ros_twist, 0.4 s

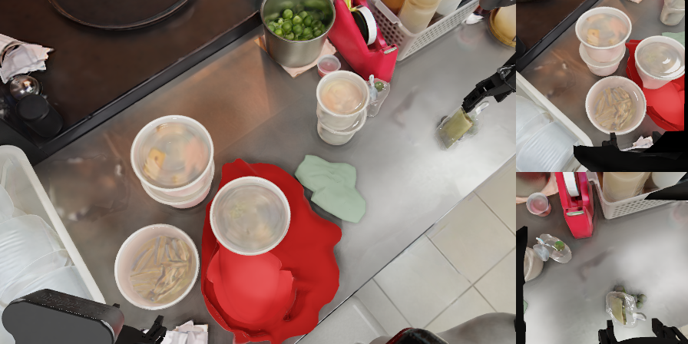R 251 -507 149, 0 0 -100, -31 -95 0, 59. L 310 189 198, 30 -30 -90, -78 -62 -5, 58. Camera 206 53 792, 27 -21 -94, -61 -79 0

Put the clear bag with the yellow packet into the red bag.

right_twist: {linear: {x: 0.006, y: 0.000, z: -0.117}, angular: {x: 0.01, y: 0.00, z: 0.05}}
right_gripper: {position: 0.060}
left_twist: {linear: {x: 0.000, y: 0.000, z: 0.000}, angular: {x: 0.00, y: 0.00, z: 0.00}}
left_gripper: {position: 0.057}
